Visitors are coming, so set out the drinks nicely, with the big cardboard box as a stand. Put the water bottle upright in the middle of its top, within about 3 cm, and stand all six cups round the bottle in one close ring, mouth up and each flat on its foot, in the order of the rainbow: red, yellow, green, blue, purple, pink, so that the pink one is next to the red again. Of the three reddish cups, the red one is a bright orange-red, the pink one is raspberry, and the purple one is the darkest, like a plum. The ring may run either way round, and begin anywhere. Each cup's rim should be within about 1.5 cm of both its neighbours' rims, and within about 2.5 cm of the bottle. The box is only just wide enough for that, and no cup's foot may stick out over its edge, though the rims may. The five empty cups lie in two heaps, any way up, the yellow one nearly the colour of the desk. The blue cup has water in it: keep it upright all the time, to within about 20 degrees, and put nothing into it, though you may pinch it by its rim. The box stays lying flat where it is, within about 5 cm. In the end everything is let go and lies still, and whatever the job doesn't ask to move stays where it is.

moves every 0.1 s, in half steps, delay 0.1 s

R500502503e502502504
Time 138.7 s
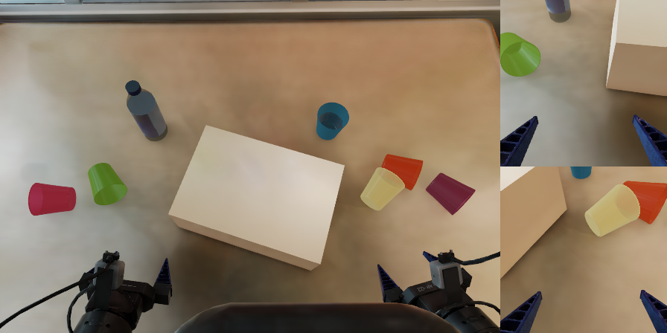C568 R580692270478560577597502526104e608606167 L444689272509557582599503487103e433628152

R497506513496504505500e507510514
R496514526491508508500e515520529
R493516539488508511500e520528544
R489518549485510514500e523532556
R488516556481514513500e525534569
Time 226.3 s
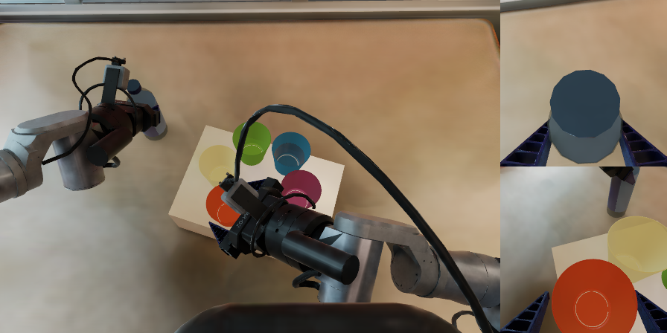C568 R488664292433559545557500583088e596629246 L438680359512565575599500484064e402594260

R510472495 L500472503
R511472496 L500472503
R512472495 L500472503
R512472495 L500472503
R508480497 L500480503
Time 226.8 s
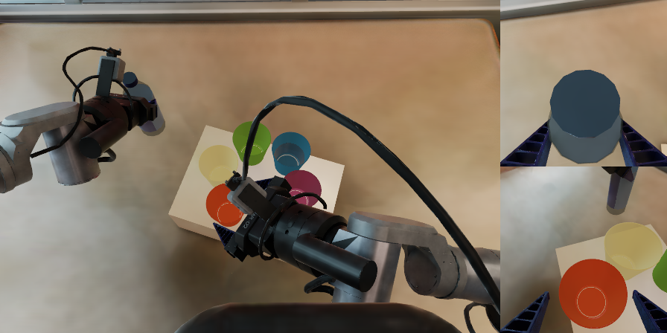C568 R491658290433559545556500583088e598626247 L438674359512565575599500484064e401590260

R506486500 L500484503
R506488500 L499486502
R503490500 L499488504
R503496500 L497494503
L499496502
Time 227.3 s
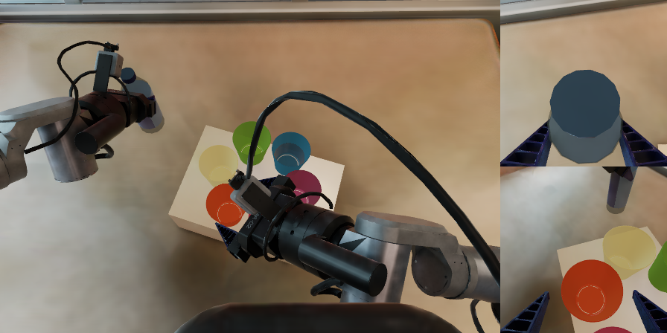C568 R491656290433559546556500583088e599624247 L438672359512564575599500484064e401588260

L500496503
L500496503
L500496503
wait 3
R503500503e500500500
R512500508498502499500e504502495
R528500514497504495500e508504488
R545502521495506493500e511506481
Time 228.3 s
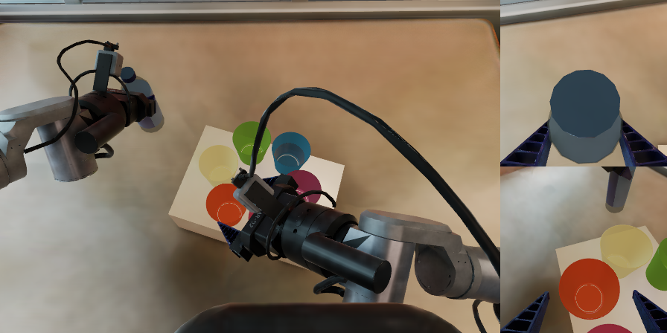C568 R495655291435561545557500582088e601625245 L438672360512564576599500484064e401588260

R557500523495508493500e516506472
R571502522494508489500e519506469
R581500517494506489500e521506463
R589500513492508491500e524504457
R594500505491506489500e524502454
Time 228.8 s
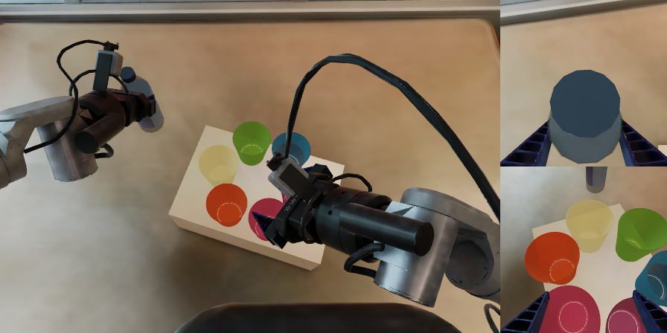C568 R513656295442569544561500579088e605626237 L438672360512564576599500484064e401588260

R598496497491502489500e523500452
R600494488491500489500e523498449
R598492482492498491500e523496449
R594488473492496491500e522492447
R590486467494496492500e520490449
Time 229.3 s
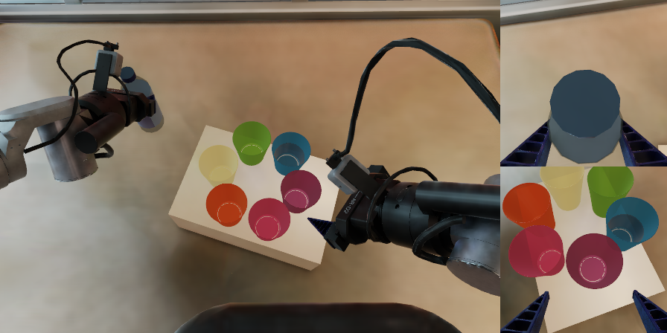C568 R537654289448577536558501581088e611625224 L438672360512564576599500484064e401588260

R581482464497494492500e519488450
R572482459497492492500e515488455
R561482460497492495500e514488459
R551484465497492495500e512488465
R540486472498492496500e509488474
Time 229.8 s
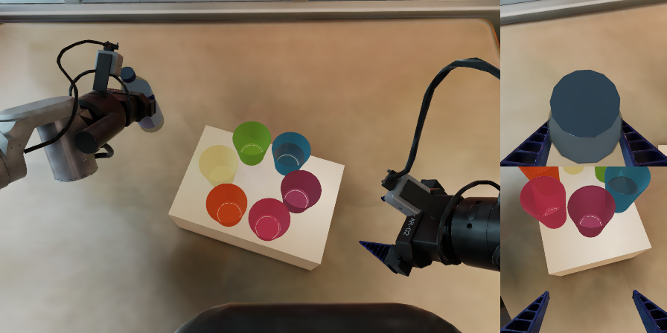C568 R554650279450582529551501586088e615622213 L438672360512564576599500484064e401588260

R530488478500494497500e506492478
R519494487e503496487
R508498497e501498496
hold
hold
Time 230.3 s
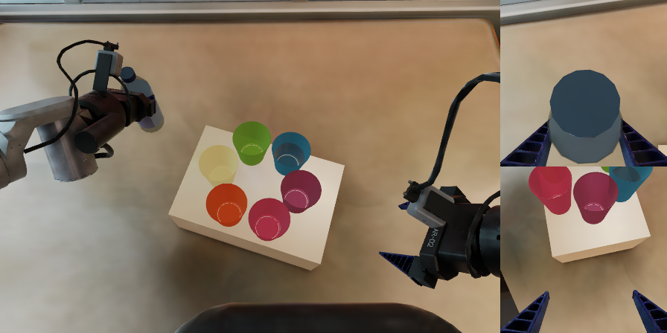C568 R558648276450582528549500587088e616621209 L438672360512564576599500484064e400586259

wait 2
L512472492500502500490
L523442486500506500490
L547418477501510498490
L560416464500510500490
L571416458500512500490
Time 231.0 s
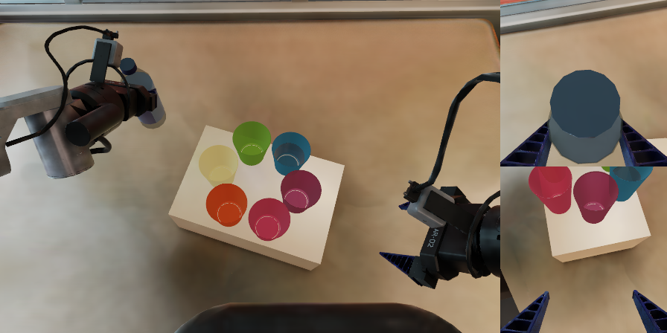C568 R558648276450582528549500587088e616621209 L447655354516565575598500479064e399578257

L571416458501512498490
L573418458501512498490
L578418456500512500490
L579422452500512500490
L577424453503512500490
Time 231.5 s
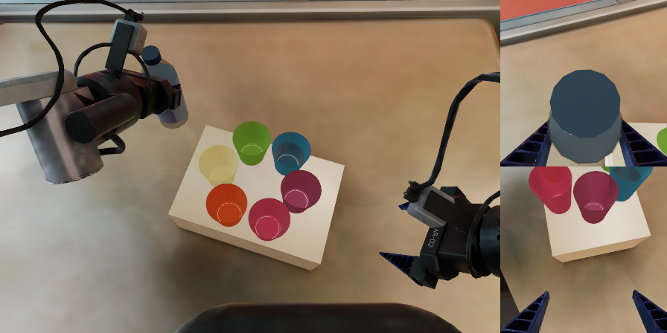C568 R558648276450582528549500587088e616621209 L465635342523565573595500470064e400567255

L568442455503510500490
L558456460501508498490
L546472465500506500490
L546474465500506500490
L550476461500508500490
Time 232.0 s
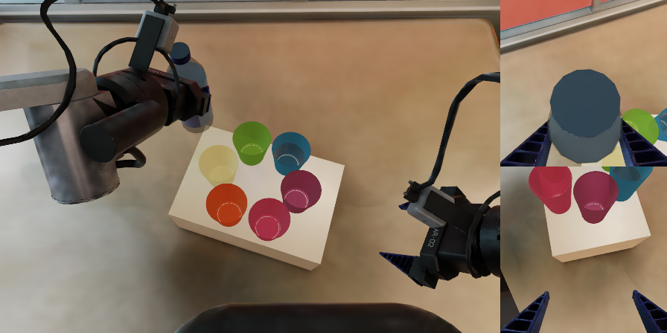C568 R558648276450582528549500587088e616621209 L478625333527565571593500465064e403561255

L555478458501508498490
L555484455501508498490
L555492455500508500490
L555494455500508500490
L555498452500508500490
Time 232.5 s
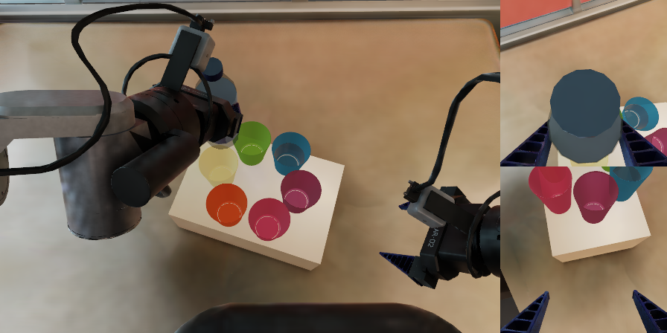C568 R558648276450582528549500587088e616621209 L491623323531565570592499460064e408559258

L552502452502508501490e526508522
L532502472502506501490e513514516
L528508474498504499490
L529510472500504500490
L533510468500508500490
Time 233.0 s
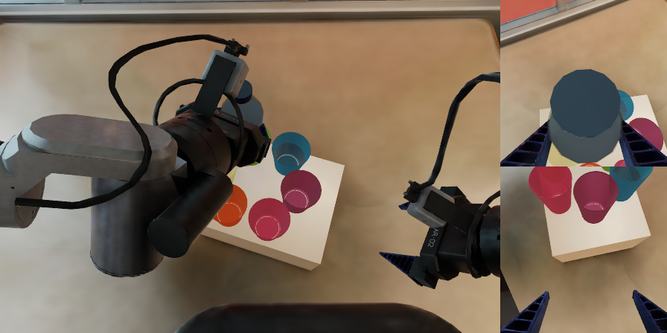C568 R558648276450582528549500587088e616621209 L500624314534565568590500455064e413560262

L517504483
L512508489
L513512488
L513516485500504500490
L509514489e501516508
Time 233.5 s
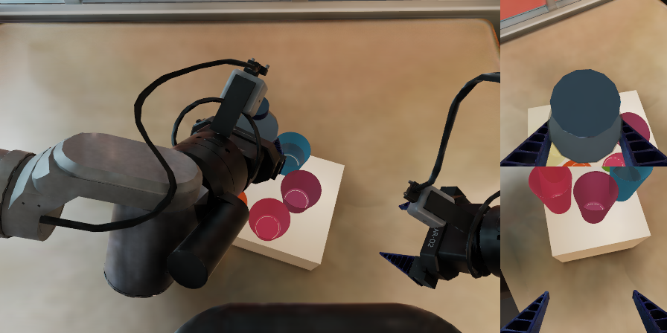C568 R558648276450582528549500587088e616621209 L504626310536564568588500453064e416561264

L507512492
L508510491
L508508491500502500490
L508510491
L505510494
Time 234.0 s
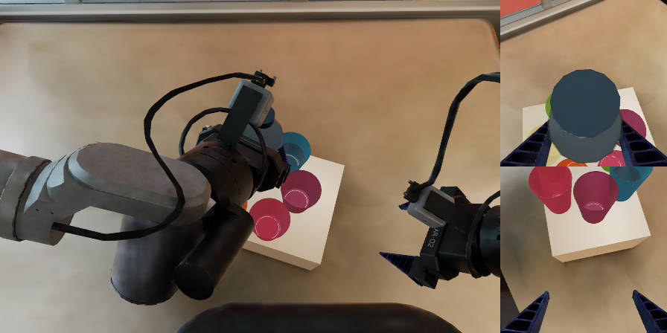C568 R558648276450582528549500587088e616621209 L507628309537564568588500452064e418563266

L501508496
L500504497
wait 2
L498522499
L498542499
L497558495498502499490
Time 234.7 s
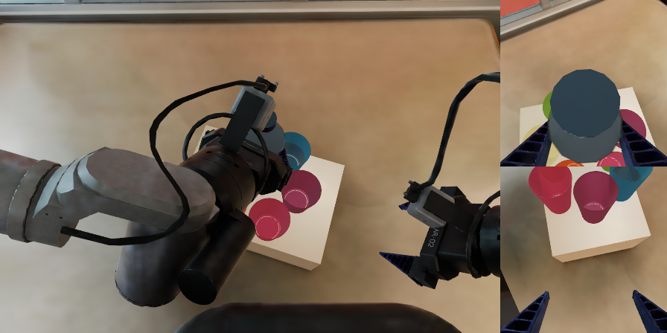C568 R558648276450582528549500587088e616621209 L507633309537563568588500452064e419567267

L498558496
L497562495
L498560496
L497554497
L498548499
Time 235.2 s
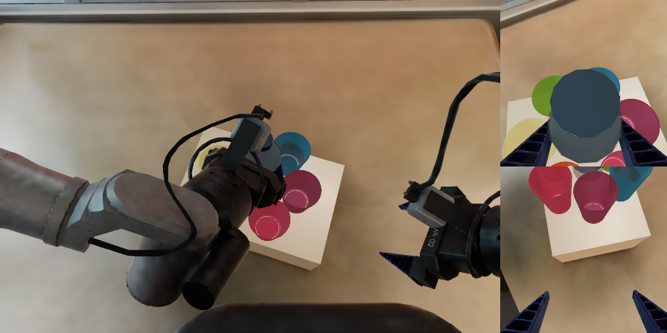C568 R558648276450582528549500587088e616621209 L507646308538563567587499451064e419575270

L498538499
L497532500
L499516502500498500516
L500506500500498500516
L500502500500500500513
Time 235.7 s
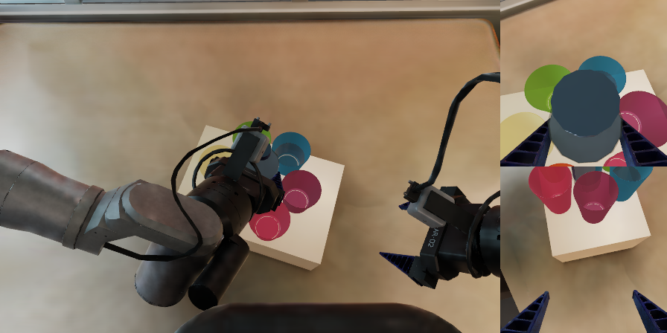C568 R558648276450582528549500587088e616621209 L507652308538563568588500452077e420580271

hold
hold
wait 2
L494482492
L490462484
L491438477
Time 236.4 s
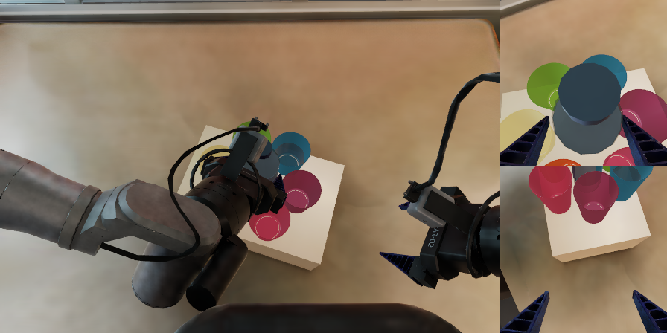C568 R558648276450582528549500587088e616621209 L505649306537564567588499452079e419577270

L488430471
L493420478502508501500
L497416485500514503500
L488418487497520503500
L476424482497526503500
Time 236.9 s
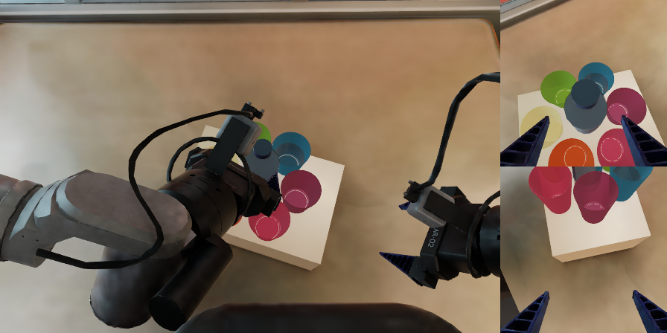C568 R558648276450582528549500587088e616621209 L502631300542567562583501444079e410564261

L463454481496528502500
L456486481495528503500
L453508481495522503500
L459512483496516502500
L468514483495514503500
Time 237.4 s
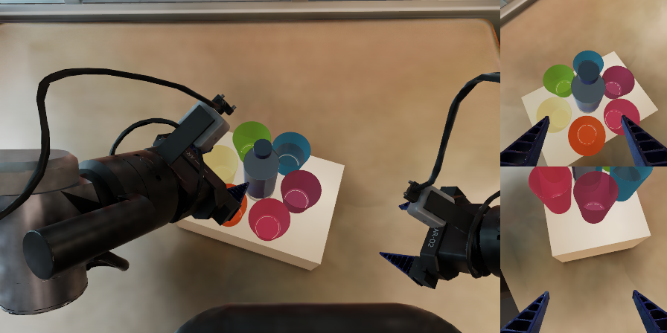C568 R558648276450582528549500587088e616621209 L491626295552570548567501426079e395560245

L485508490497508503500
L488504495499504502500
L486506488499506502500
L485508490497506500500
L489508488497506500500
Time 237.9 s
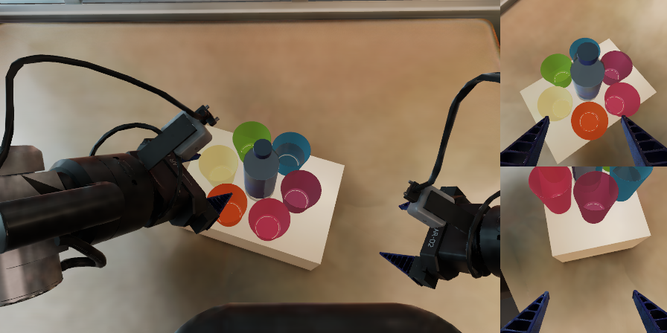C568 R558648276450582528549500587088e616621209 L487628292555572542561500421079e390561239

L490506494499504502500
L491504495
L492504493498504499500
L491504492497506500500
L491504495
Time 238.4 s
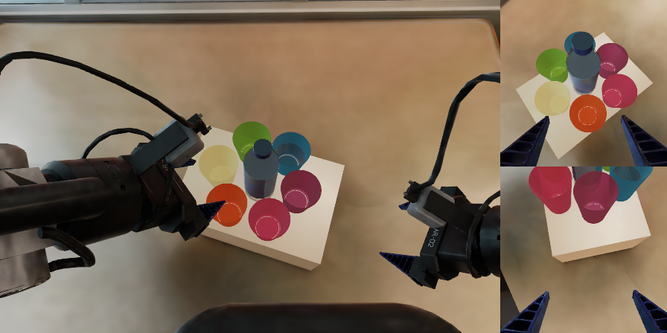C568 R558648276450582528549500587088e616621209 L485629290556573539558500418079e389561236

L496502499
hold
hold
hold
hold
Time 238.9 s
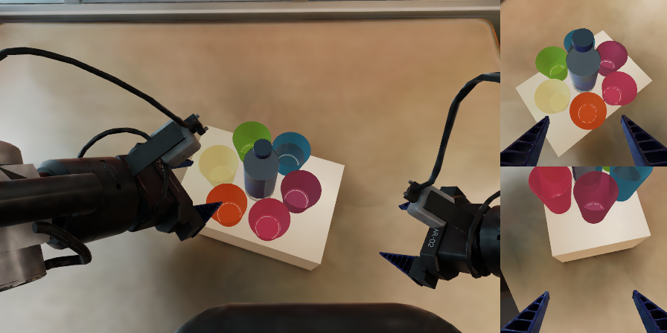C568 R558648276450582528549500587088e616621209 L484629290556573539558500418079e388562235

hold
hold
hold
hold
hold
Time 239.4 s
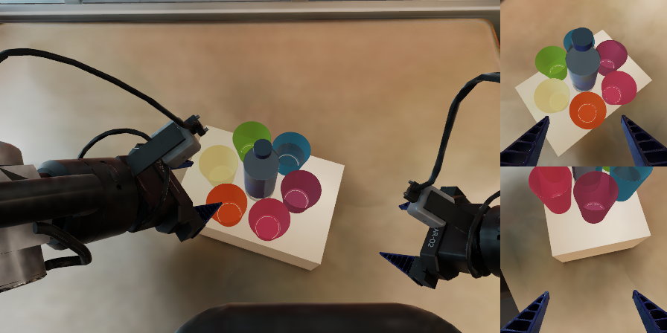C568 R558648276450582528549500587088e616621209 L484629290556573539558500418079e388562235

hold
hold
hold
hold
hold
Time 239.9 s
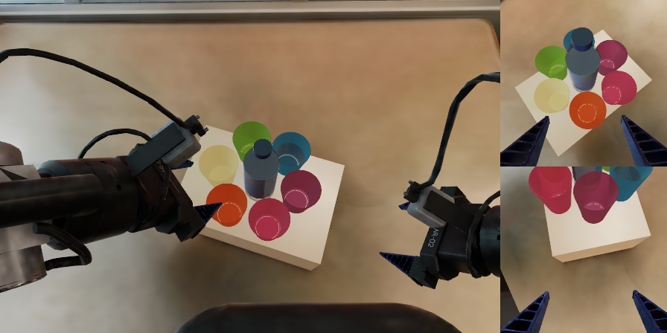C568 R558648276450582528549500587088e616621209 L484629290556573539558500418079e388562235

done
